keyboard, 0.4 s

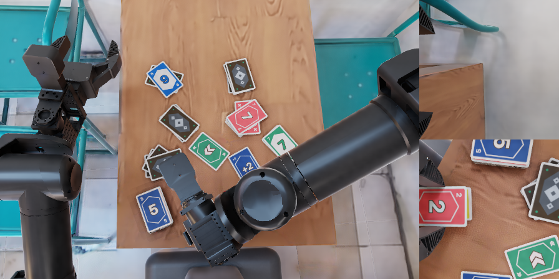R 2 703 -5, 0 100 0, 86 0 52, 53. L -249 632 379, 11 29 95, 99 -1 -11, 94. Camera 750, 0 97 24, 100 0 0

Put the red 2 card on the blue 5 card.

R> d1 x3
